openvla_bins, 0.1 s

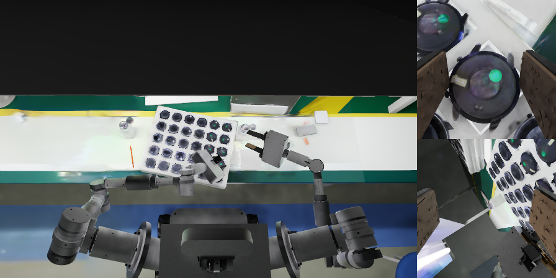R 182 1 1240, -83 -36 43, -1 78 63, 64. L 55 113 1331, 47 -4 88, 60 75 -29, 47. Camera 1369, 2 -32 -95

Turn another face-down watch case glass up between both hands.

129 128 129 128 129 128 209 127 123 122 118 132 111 114
